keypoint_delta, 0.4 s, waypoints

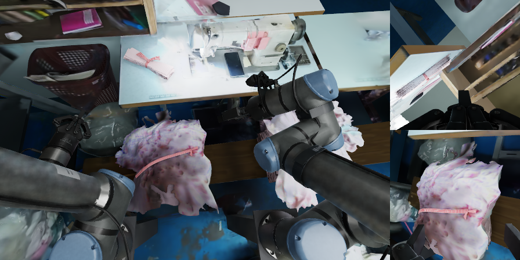R 131 605 295, -59 80 10, 78 53 34, 88. L -410 655 333, 7 27 96, -75 -62 23, 0. Camera 792, 3 92 38, 100 -3 0

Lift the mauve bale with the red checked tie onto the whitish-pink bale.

R477584511484461472460494465 L509543456499608445510599433
